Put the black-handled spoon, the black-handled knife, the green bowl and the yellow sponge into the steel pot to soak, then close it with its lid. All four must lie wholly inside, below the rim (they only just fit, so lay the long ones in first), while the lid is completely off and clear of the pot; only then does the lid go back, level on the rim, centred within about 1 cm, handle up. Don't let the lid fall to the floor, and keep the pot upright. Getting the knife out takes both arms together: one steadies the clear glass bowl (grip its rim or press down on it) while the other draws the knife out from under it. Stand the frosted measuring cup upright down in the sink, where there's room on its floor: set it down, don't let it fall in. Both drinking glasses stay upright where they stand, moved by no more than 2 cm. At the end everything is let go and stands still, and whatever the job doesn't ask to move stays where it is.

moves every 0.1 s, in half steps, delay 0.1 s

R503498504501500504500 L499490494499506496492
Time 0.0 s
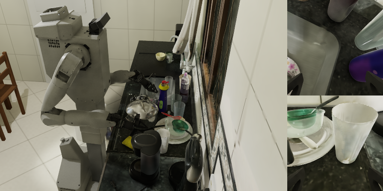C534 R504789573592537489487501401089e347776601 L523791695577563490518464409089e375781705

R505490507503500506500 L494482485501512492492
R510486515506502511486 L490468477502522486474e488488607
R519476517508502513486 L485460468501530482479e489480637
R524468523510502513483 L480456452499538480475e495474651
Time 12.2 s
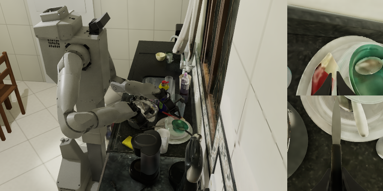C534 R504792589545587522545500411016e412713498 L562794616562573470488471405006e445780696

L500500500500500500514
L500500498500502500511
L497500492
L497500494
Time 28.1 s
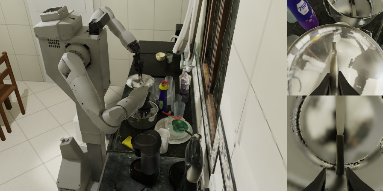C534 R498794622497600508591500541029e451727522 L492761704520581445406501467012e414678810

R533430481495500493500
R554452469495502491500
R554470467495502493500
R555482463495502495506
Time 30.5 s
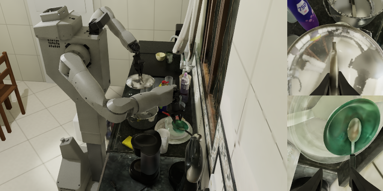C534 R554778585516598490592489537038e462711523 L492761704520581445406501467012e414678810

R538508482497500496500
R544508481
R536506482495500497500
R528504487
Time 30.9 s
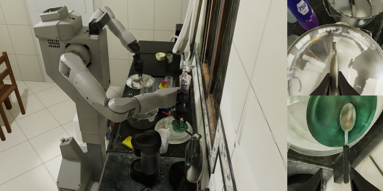C534 R561780581518598488592488537038e464711524 L492761704520581445406501467012e414678810

R518502497
R514504498
R514506498500500498500
R516508496
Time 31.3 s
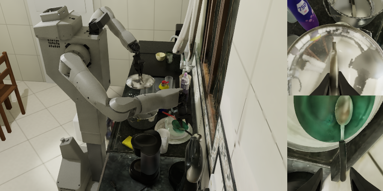C534 R564781579518597487592487537038e465711526 L492761704520581445406501467012e414678810

R514508498498500498500
R514508498
R512510498
R508506501
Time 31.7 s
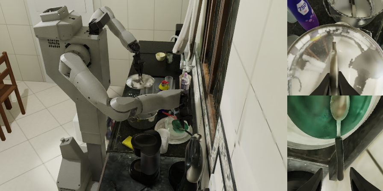C534 R566782577519597486592487536038e466712526 L492761704520581445406501467012e414678810

R505504503
R503502504
R503502506
R503502504
R503502504
hold
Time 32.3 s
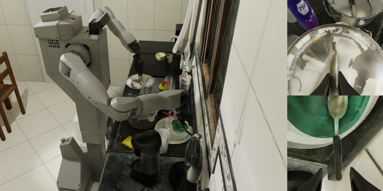C534 R567782577520597486592487537038e466712527 L492761704520581445406501467012e414678810

hold
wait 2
R500508502
R503516504500498498500
R503530506
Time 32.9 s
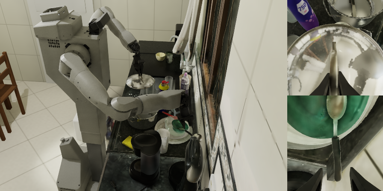C534 R568782578520597486592486537038e467712528 L492761704520581445406501467012e414678810

R501538506
R501534504
R501526504500498502495
R502518502500498500495
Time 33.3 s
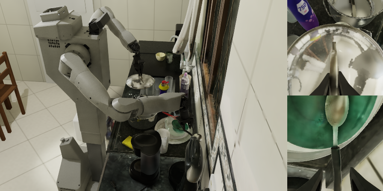C534 R568789578521597486591486538038e467714529 L492761704520581445406501467012e414678810

R504516499
R502516500
R500514500
R500514500
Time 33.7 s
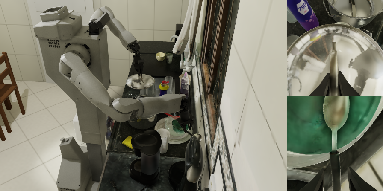C534 R569791578521597486591486538033e467716530 L492761704520581445406501467012e414678810

R502514500
R502512500
R500508500
hold
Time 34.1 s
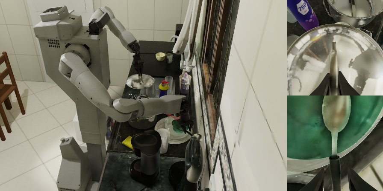C534 R569794578521597486591486539033e468717531 L492761704520581445406501467012e414678810

hold
hold
R500500500500500500491
R500500500500500500491
R500500500500500500482
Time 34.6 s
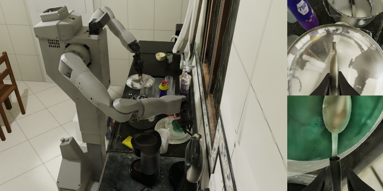C534 R569794578521597486591486539027e468717531 L492761704520581445406501467012e414678810

R500500500500500500484
R500500500500500500487
R500500500500500500489
R498500500500500500494
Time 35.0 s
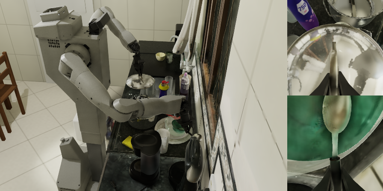C534 R569794578521597486591486539014e468717531 L492761704520581445406501467012e414678810

R500500500500500500494
R500500500500500500494
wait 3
R500488498
R499478496
R492452499500500502490
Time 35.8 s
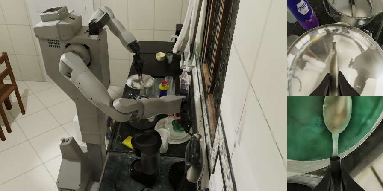C534 R569794578521597486591486539014e467716531 L492761704520581445406501467012e414678810

R483430507
R473406520502500502490
R460400530505498503490
R447426537505498503490
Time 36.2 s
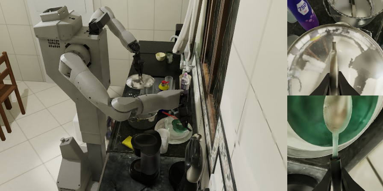C534 R564782582518597487591489540014e466712528 L492761704520581445406501467012e414678810

R443456535503500504490e483492480
R444472533503500504490e485498484
R437494536503498506490
R433502537501498506490
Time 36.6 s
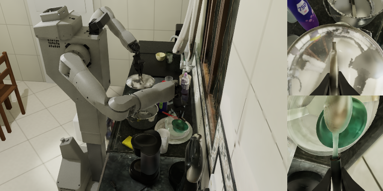C534 R555772589517598489591489540014e464709524 L492761704520581445406501467012e414678810

R433504537501500506490
R455502525
R455502525503500504490
R444500531503500504490
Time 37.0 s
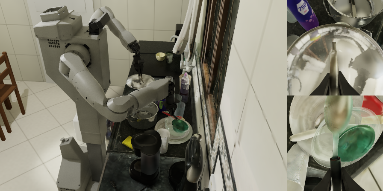C534 R544772597514599490591491541014e463710523 L492761704520581445406501467012e414678810

R431502535503498506490
R452502528e499488494
R453502525e501488496
R448498530501500504490
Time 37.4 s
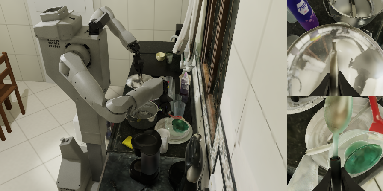C534 R532774603510599492591494542014e461710522 L492761704520581445406501467012e414678810

R443488539
R458494527
R456498527503498504490
R446500533
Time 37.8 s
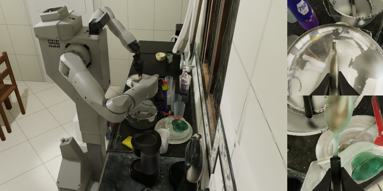C534 R524773609510599493590494542014e461710521 L492761704520581445406501467012e414678810

R435500540501500506490
R450502530501498506490
R454502531
R445502537503498504490
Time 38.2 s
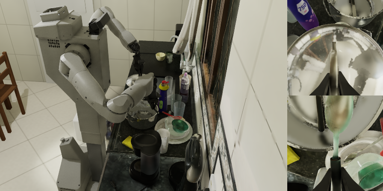C534 R514773614507600493590497543014e461711522 L492761704520581445406501467012e414678810

R436500544503498506490
R450502532503498506490
R452508530
R444514533501500504490
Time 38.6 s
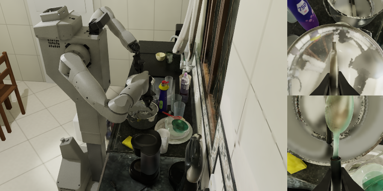C534 R504773621505600495590498543013e462713524 L492761704520581445406501467012e414678810

R446514533
R458538527503496504490
R472558514
R481550507
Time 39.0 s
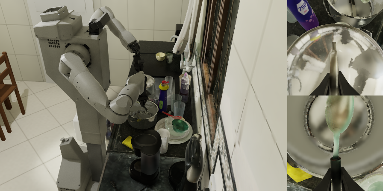C534 R496778627504600496590498544013e463716526 L492761704520581445406501467012e414678810

R484556500
R496560501
R500558498e475552508
R491560497e469560509
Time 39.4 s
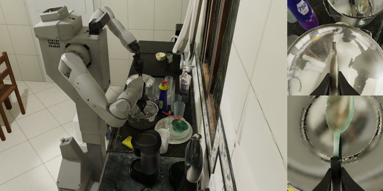C534 R495789627505600496590498544013e460723526 L492761704520581445406501467012e414678810

R484562500499500506490
R488556498
R496534501e481532507
R502522502e479534505
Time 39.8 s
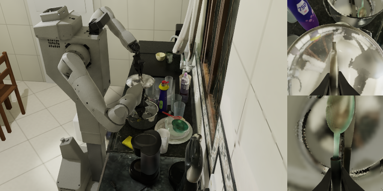C534 R492800626502600495590501544013e455731528 L492761704520581445406501467012e414678810

R500522502
R490530500
R492522499
R500516500
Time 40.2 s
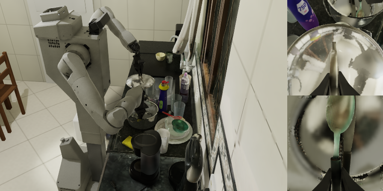C534 R492804626502600495590500544013e452736529 L492761704520581445406501467012e414678810

R502508502e486520504
R502510502e484522504
R494516503
R494520499
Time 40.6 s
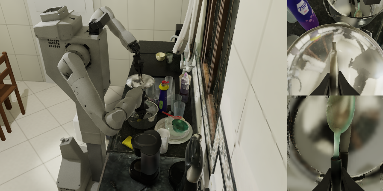C534 R494806626503600495590499544013e451738530 L492761704520581445406501467012e414678810

R496512501
R500506500
R500504500
R500504498
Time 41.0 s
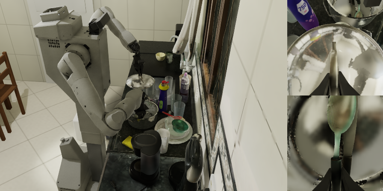C534 R493807627502600495590500544013e450739530 L492761704520581445406501467012e414678810

R498504498
R498504500
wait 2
R500502498500500500514
R498502500500500500514
R498502498500502500512
R502496500
R502494500
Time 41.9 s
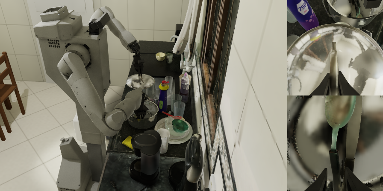C534 R492808627502600495590500544025e450740530 L492761704520581445406501467012e414678810

R502496500
hold
R502480500502500500500
R502462500
R500428500506502499500
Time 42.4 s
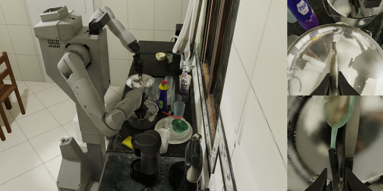C534 R492807627502600496590500544025e450739529 L492761704520581445406501467012e414678810

R504404499508502497500
R511396492509502495500
R516402487509502495500
R532432473510504496500
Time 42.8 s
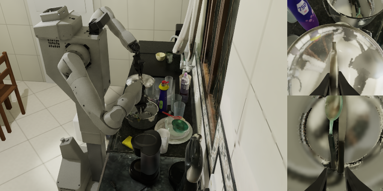C534 R493789627504600502590496543025e451734526 L492761704520581445406501467012e414678810

R548458460510504496500
R543482463506504497500
R542496457506504499500
R546500458508502499500
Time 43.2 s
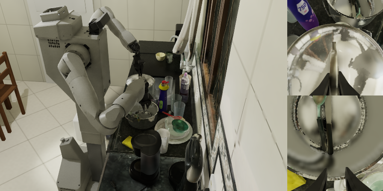C534 R502780621507599508591490540025e448729521 L492761704520581445406501467012e414678810

R555500453510504498500
R560500446508504499505
R559502448508504499505
R557502451508504499500
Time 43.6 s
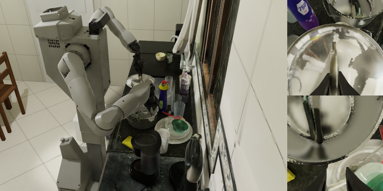C534 R513779613509599514591486538028e445728518 L492761704520581445406501467012e414678810

R555502453508504499500
R557500451510504498500
R557500451510504498500
R559500450508504497500
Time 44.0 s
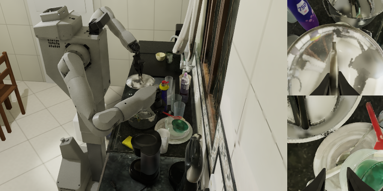C534 R523778606510597520592483536030e443727516 L492761704520581445406501467012e414678810

R559500450508504497500
R556498455510504498500
R536500470506504499500
R529506475504504499500
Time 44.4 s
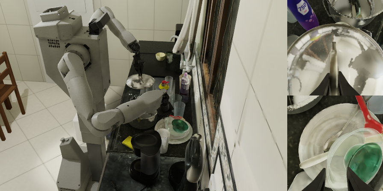C534 R536778596513596526592479532030e443726515 L492761704520581445406501467012e414678810

R527508480
R529508481506500499500
R528506484
R521502491
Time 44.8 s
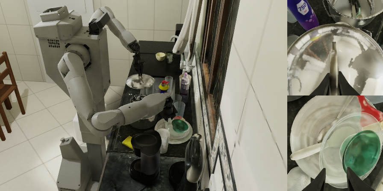C534 R541779591514595528592477531030e443726516 L492761704520581445406501467012e414678810

R514504496502500500500
R510506500
R509510503504500499500
R510512502
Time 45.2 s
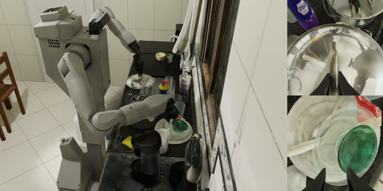C534 R544780590515595529592476530030e444727516 L492761704520581445406501467012e414678810

R508514501
R508514501
R505508503
R501504504
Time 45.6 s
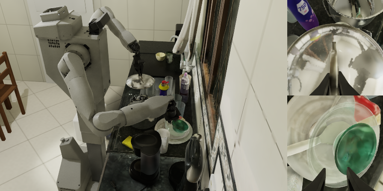C534 R545782590515594530592476530030e445727517 L492761704520581445406501467012e414678810

R501502504
hold
R501510506
R501520508
R502534512
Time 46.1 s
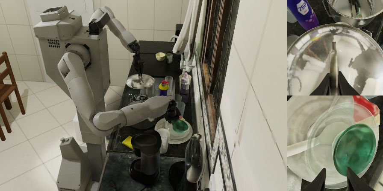C534 R546782590515594530592475530030e445728518 L492761704520581445406501467012e414678810

R502540512
R502534512
R502526510
R503520508
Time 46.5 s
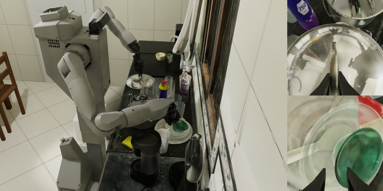C534 R546789592515594530592476530030e446730520 L492761704520581445406501467012e414678810

R503518506
R501518506
R501516506
R501516504500500500496
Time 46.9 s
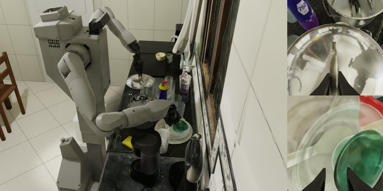C534 R547792593515594531592476530030e446732521 L492761704520581445406501467012e414678810

R503514504
R501514504
R501510504
R500504502
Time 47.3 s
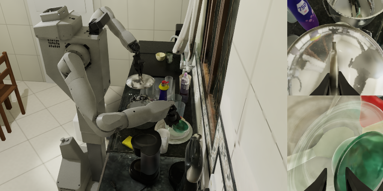C534 R547794594515594531592476529026e446732522 L492761704520581445406501467012e414678810

hold
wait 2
R500500500500500500492
R500502500500500500492
R500502500500500500486
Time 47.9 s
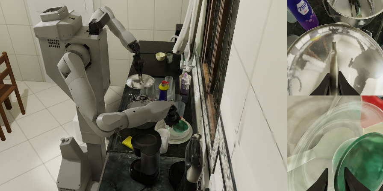C534 R547794594515594531592476530020e447733522 L492761704520581445406501467012e414678810

R500500500500500500489
R498500500500500500491
R498500500500500500495
R498500500500500500495
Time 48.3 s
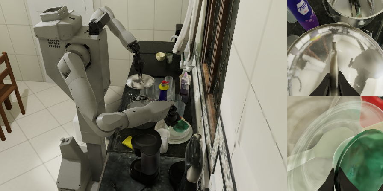C534 R547794594515594531592476530005e446733522 L492761704520581445406501467012e414678810

R500502500500500500495
R500502498
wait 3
R500488500
R498476500
R496446503
R491420505502496498495
R487390510505494493495
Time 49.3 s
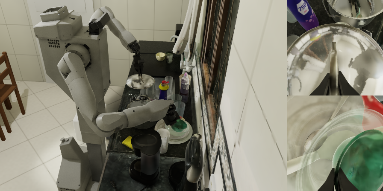C534 R545791595513594530592477531005e446732521 L492761704520581445406501467012e414678810

R484376513505492491495
R465408522503494493495
R452442530503494495495
R450466530502494498495e480502489
